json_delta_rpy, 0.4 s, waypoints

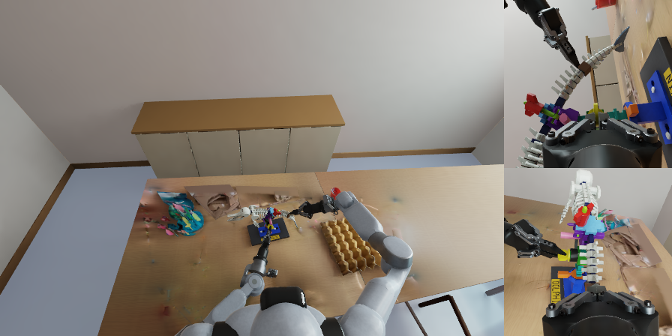R 597 -149 159, 9 88 -46, 98 1 21, 0. L 534 -41 135, 94 -34 -2, 1 9 -100, 5. Camera -54 53 1290, 66 -1 -75, -4 -100 -2

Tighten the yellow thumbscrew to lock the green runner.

{"right": {"position": {"x": 0.0, "y": -0.1, "z": -0.1}, "rotation": {"roll": 0.0, "pitch": 0.1, "yaw": 0.0}}, "left": {"position": {"x": 0.1, "y": 0.8, "z": 1.8}, "rotation": {"roll": 15.8, "pitch": 3.4, "yaw": 0.9}, "grip": 0.00}}
